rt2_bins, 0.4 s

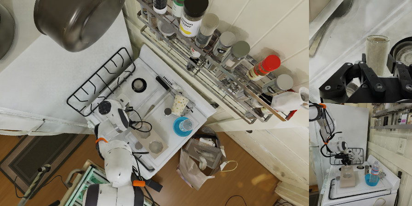R 505 235 60, 16 -10 -98, -55 82 -17, 42. Camera 453 -11 1422, 13 8 -99, 52 -85 0

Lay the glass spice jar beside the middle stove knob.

0 129 128 129 128 128 128 249
